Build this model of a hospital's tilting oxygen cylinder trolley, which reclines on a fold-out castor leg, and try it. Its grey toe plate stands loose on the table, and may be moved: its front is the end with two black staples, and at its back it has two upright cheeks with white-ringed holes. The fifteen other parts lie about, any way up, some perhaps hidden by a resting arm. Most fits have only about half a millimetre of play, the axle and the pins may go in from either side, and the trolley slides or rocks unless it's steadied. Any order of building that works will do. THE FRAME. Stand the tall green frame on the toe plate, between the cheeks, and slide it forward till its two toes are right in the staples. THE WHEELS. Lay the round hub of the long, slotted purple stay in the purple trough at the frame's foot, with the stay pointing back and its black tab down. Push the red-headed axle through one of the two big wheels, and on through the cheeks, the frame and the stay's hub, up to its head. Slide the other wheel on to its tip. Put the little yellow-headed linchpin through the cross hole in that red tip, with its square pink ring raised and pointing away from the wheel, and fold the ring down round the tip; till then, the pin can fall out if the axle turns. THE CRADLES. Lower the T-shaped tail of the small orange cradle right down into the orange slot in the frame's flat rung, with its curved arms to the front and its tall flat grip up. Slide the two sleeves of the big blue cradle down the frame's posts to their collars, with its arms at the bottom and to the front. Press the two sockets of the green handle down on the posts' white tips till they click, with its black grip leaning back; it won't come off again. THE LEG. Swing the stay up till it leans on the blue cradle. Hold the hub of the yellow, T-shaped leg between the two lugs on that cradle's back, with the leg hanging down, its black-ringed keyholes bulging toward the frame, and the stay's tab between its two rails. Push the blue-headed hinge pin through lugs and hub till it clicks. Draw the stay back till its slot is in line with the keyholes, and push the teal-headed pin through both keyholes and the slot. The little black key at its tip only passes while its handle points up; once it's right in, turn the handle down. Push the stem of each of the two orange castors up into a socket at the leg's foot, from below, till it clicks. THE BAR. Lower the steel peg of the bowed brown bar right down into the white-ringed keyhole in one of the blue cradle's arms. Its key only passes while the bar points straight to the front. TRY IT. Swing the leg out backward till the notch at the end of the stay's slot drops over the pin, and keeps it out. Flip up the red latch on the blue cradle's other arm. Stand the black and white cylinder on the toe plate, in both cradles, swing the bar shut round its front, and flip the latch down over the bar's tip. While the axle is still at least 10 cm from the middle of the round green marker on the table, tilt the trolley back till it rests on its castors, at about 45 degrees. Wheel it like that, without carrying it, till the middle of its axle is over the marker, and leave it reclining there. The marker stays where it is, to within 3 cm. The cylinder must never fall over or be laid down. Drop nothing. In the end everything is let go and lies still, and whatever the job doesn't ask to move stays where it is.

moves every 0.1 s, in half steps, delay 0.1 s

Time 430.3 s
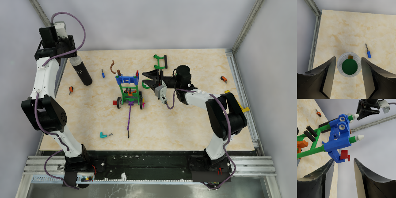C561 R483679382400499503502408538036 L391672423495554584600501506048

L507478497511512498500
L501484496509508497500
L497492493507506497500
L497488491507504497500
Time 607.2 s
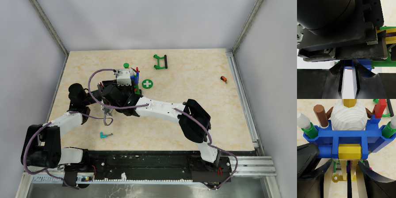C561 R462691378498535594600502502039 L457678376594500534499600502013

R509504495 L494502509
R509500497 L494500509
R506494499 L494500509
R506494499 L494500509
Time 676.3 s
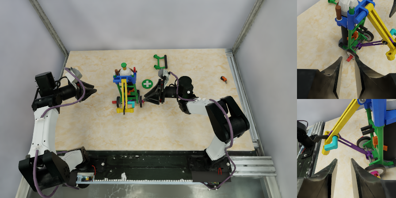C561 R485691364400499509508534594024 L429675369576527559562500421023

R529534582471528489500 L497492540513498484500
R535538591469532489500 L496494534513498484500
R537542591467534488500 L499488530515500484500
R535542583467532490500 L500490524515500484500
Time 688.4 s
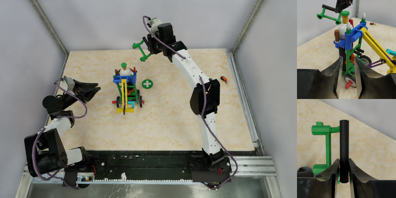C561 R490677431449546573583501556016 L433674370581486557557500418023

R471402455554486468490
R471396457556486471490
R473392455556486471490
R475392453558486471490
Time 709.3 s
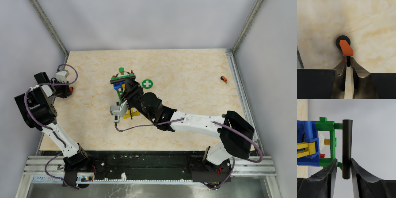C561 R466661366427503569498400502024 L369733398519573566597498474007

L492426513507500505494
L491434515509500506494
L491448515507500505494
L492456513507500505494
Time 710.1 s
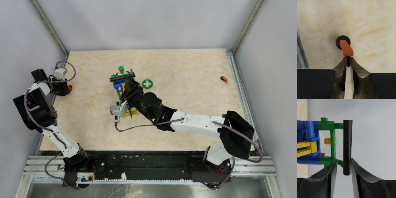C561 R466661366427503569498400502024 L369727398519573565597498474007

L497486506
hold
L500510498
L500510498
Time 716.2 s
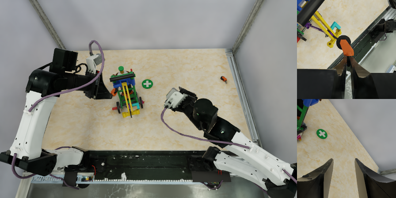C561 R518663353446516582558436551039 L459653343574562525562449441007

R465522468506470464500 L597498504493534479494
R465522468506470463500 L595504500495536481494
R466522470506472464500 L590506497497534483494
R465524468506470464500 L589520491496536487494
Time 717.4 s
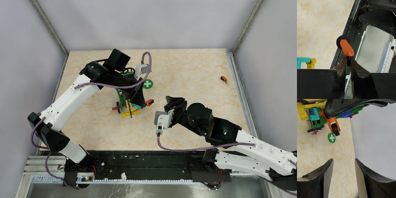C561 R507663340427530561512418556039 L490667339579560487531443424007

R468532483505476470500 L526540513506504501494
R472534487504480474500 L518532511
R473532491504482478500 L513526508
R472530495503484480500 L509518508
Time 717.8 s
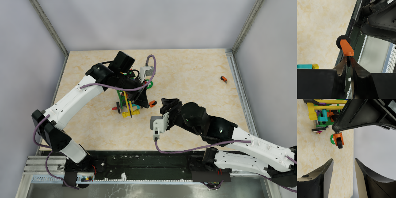C561 R503666339425537555498416554039 L493671340578561487530445422007

R472532497501484482500 L507516505
R472530499501486482500 L508516503
R476528500501488484500 L506516503
R482522501502490488500 L506516501
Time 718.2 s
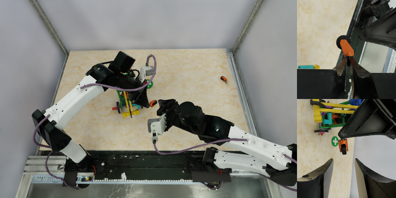C561 R501668338424540551492416554039 L493671341578561487530445422007

R488520502502494490500 L504512501
R490518500501496492500 L504506501
R492518501501496492500
R491518503499496492500
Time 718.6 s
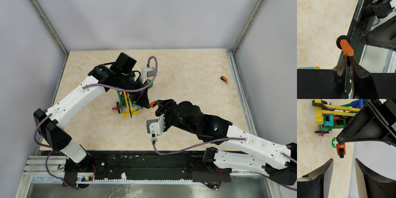C561 R500668338423541549489416553039 L494673341578561487530445422007

R493518503499498492500
R494516501499498494500
R498508500
hold
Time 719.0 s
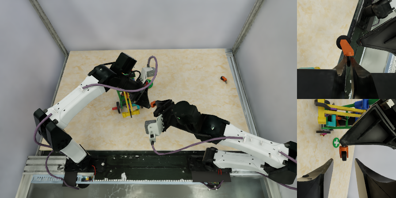C561 R498670338424544548486416553039 L494673341578561487529445422007

hold
R496510512501502496500
R490518521
R486522524501502494500
R486520526
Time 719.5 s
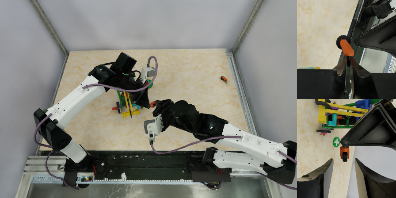C561 R498672340425545549484417553039 L494673341578561487529445422007

R485514520
R487512516
R488514512502498500500
R488516512
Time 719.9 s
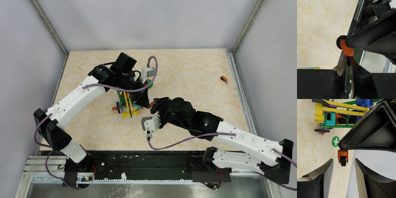C561 R496673343426546550483416552039 L494673341578561487529445422007

R488518512
R488518512
R490516509
R493512505
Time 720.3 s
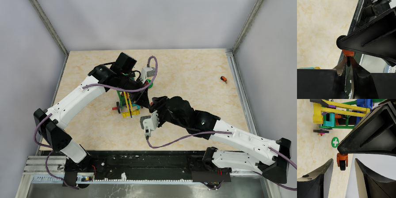C561 R495674345426546549483416552039 L494673341578561487529445422007

R498510502
R498510502
R498512500
R500512500
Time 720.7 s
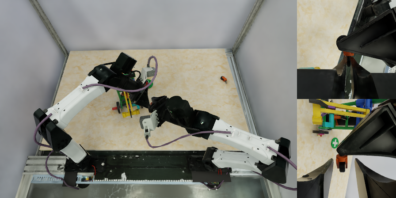C561 R495674345426545549483416552039 L494673341578561487529445422007

R500510500
R500506500
hold
hold
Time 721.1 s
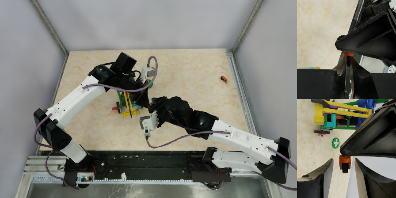C561 R495676345426546549483416552039 L494673341578561487529445422007

hold
R500500500500500500468
R500500500500500500468
R500500500500500500478
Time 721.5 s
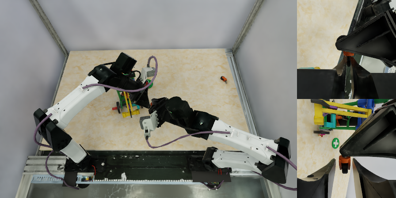C561 R494676345426545549483416552017 L494673341578561487529445422007

R500502500500500500491
R500500500500500500491
R500500500500500500491
hold
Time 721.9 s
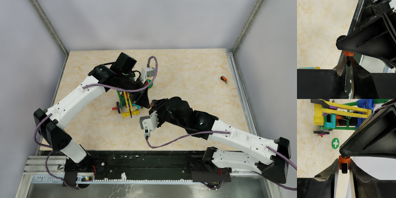C561 R494676345426545549483416552017 L494673341578561487530445422007

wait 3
L500500500500500500524
L500500498500500500524
L493492503502500500521
L488482508
L478468512508500499500
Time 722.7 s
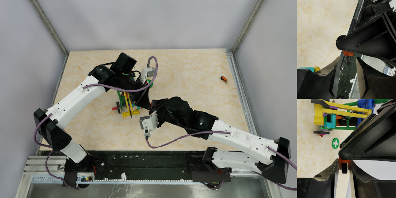C561 R494676345426545549483416552017 L494673341578561486530445422030

L471454517512500498500
L456446519523502498500
L444438517533502499500
L438442508545504499512
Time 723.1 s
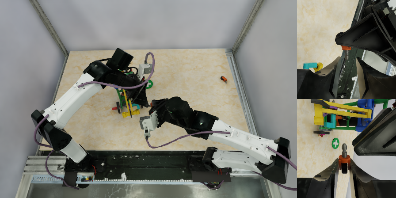C561 R494676345426545549483416552017 L491667343578561489528450418030

L435446501555504499512
R504504490492506511490 L436460495561504498509
R505508483484512522490 L438480496563504498500
R509510473476518533490 L443512503561502500500
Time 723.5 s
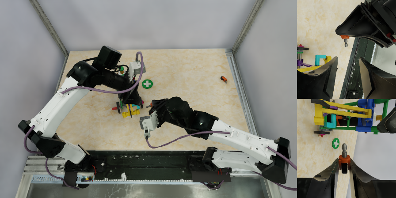C561 R495677345426546549484417553017 L483660341579561500524469408042

R511500471473522542490 L453524514563502498500
R507490469471524550490 L458528521567502497500
R507488471469526552490 L461524526570502495500
R507492471467528551490 L461520526572502494500
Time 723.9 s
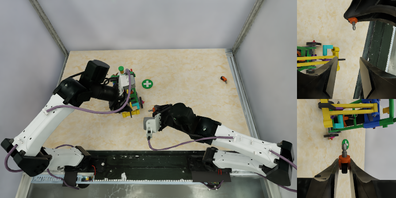C561 R497680340423540550503424565017 L473666337579560514520496402042

R507494473467528551490 L463518528572500494500
R506498475467528551490 L463520528572500494500
R506498479467528551490 L463520528572500494500
R499500484465528553490 L463524528572502494500
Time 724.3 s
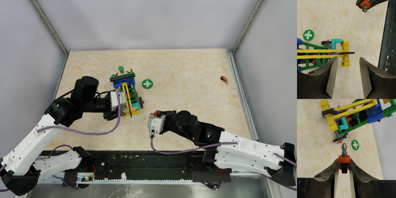C561 R498683335422532553525438574017 L467672336581552527516524404042

R494502487465528553490 L461528528572500494500
R485510493467528553490 L463540528572500494500
R476514496467528553490 L465550527570500493500
R480504501477522543490 L475532528556498493500
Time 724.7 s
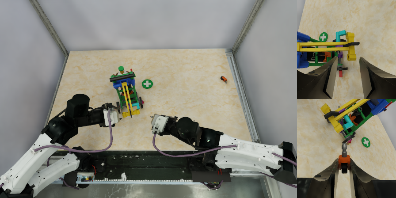C561 R497688333422526557544457579017 L460682335583541537514550415042

R471506505477522543490 L481532529552498494500
R466508509476522545490 L487538528550500494500
R468508507479520541490 L488538520541500495500
R462516508477520543490 L491538519539500494500
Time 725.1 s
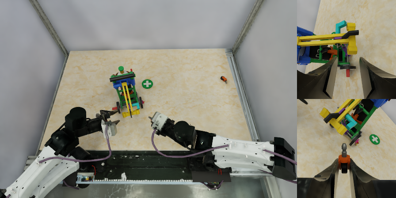C561 R493693333424522561554470578017 L457690336583534544514564425042

R458516509476522549490 L497524520538502492500
R447522511474526557490 L499514518532500493500
R447530511472526558490 L499502516521500493500
R460502510480522549490 L502482514515498492500
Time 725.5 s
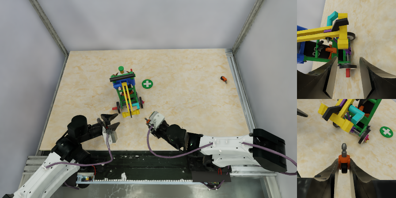C561 R487705334428522566565490575017 L456698337584527547513573433042

R463482512483522554490 L502482514513498494500
R463472512485520554490 L500488512509498495500
R464488510484520548490 L498492512507498495500
R468500511483518540490 L498496510505498497500
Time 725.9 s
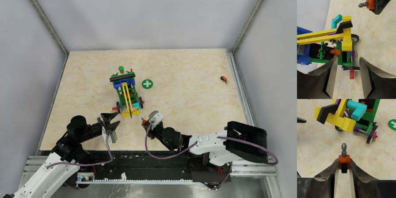C561 R483707336431516570572506570017 L456695338585524547514576436042

R474490512486516538490 L499500506
R476480512490514537490
R476476512490512533490
R480474513493512529490
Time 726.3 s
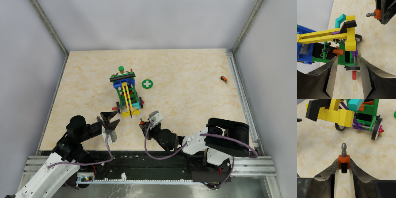C561 R480712337433514573574519564017 L456695339585522549516577438042

R477474514494512525490 L500504498
R477474516494512525490 L500506498
R477478518494510523490 L500506498
R483478515495508519490 L500504498
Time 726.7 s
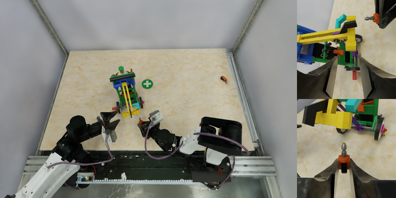C561 R477712338435512575574527561017 L456695339585522548516577438042

R488478512497508516490
R488476508500506512490
R488476508500506510490
R490478509500506510490
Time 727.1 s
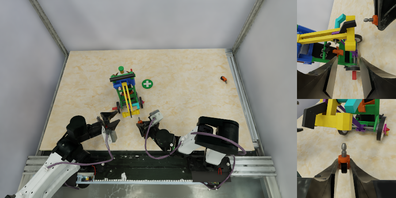C561 R477712338435511575574530560017 L456695339585522548516577438042

R492482509501506508490
R495486507501504506490
R497492504
hold
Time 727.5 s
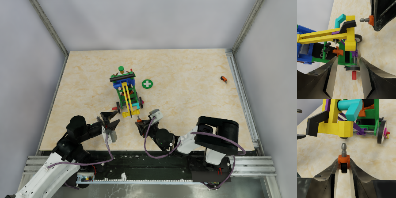C561 R476709339436508576574533559017 L456695339585522548516577438042

hold
hold
hold
hold
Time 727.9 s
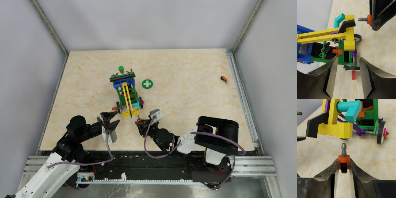C561 R476709340436508577574533558017 L456695339585522548515577437042

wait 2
L509502506
L521506510500502498500
L528508515
L527504521503500494500
L519498521505498493500
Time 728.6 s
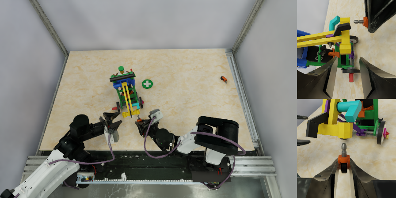C561 R476709340436508577574533558017 L460698340586526545511575435042

L515490521508496491500
L515486517508496491500
L518488515505496493500
L516494515503496492500
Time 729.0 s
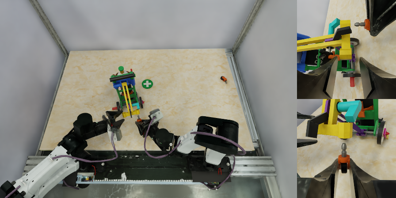C561 R476709340436508577574533558017 L462698342586525545512576436042

L515496517503496492500
L512492514503496492500
L509490510503496492500
L503490507503496492500
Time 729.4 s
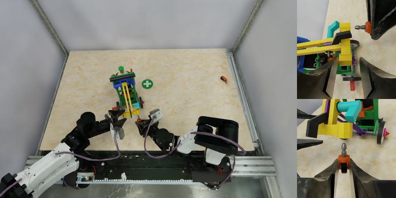C561 R476709340436508577574533558017 L464699343586525545511576436042

L501488504503496492500
L501490504503496492500
L499492504501496494500
L500494502501496494500
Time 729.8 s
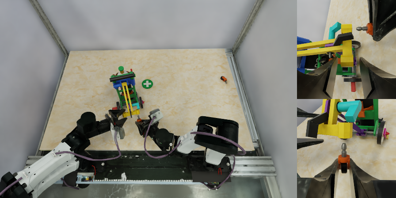C561 R476709340436508577574533558017 L464699343586523546513576437042

L500496502
hold
hold
hold
